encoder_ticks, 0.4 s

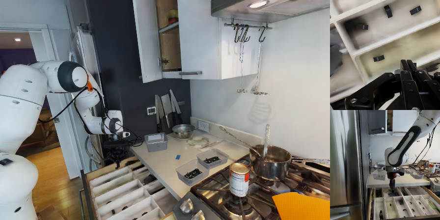R joints 17 31 9 -117 -6 140 -20, 496 245 22, -15 -5 -99, -74 67 8, 4. Camera 6 -579 580, 75 62 -25, 62 -78 -9
2240,2402,2149,720,1981,3635,1819,4

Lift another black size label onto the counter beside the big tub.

1834,2362,2436,571,2284,3923,1248,0
